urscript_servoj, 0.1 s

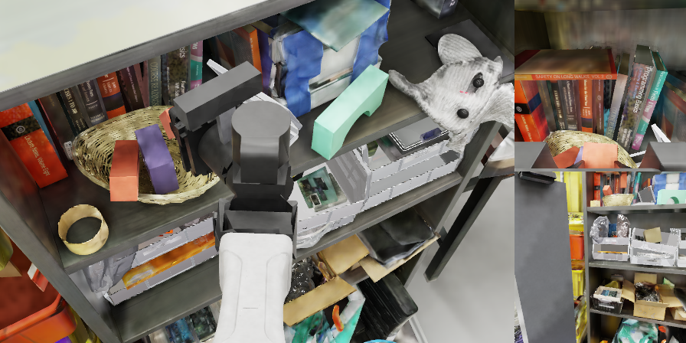R joints 4 117 83 24 -38 -5, 566 143 553, 73 67 -14, 68 -74 -2, 27. Camera 146 0 1134, 53 6 -85, 11 -99 0
servoj([0.0712, 2.0469, 1.4407, 0.4213, -0.6678, -0.0902])
rq_move(160)

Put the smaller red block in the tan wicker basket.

servoj([0.0774, 2.0689, 1.4837, 0.4185, -0.7049, -0.0916])
rq_move(255)
